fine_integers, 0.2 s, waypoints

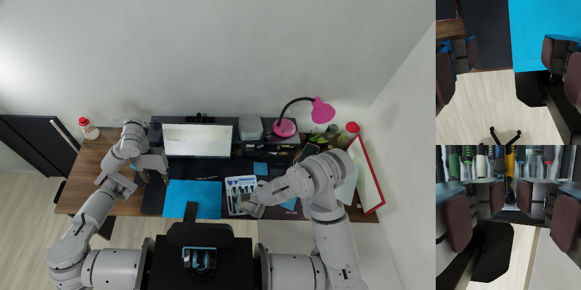R 375 -201 35, 17 3 -98, 9 -100 -2, 25. L 440 272 207, 0 0 -100, -13 -99 0, 92. Camera -104 -39 1334, 57 1 -82, 3 -100 1
37487,-20085,3544,-31008,-1420,-2714,2480,43992,27184,20664,-31320,2023,51,9172

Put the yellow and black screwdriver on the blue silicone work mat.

37478,-20086,3334,-31007,-1522,-2712,2805,43987,27201,20647,-31317,2010,68,9540
